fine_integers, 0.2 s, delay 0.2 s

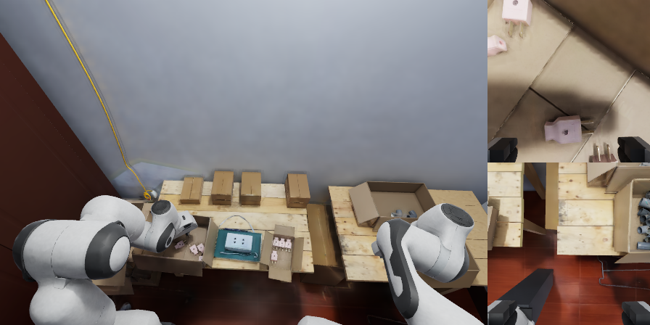R 259 -535 331, 0 2 -100, 2 -100 -2, 78. L 381 272 72, 0 0 -100, 54 -84 0, 76. Camera -41 -50 1140, 63 3 -77, 5 -100 0
25885,-53494,33083,-31211,-389,49,7800,38050,27203,7219,-30141,-8835,43,7587

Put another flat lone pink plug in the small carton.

25876,-53500,33098,-31209,-414,58,7800,38345,27153,7002,-30168,-8871,46,7754
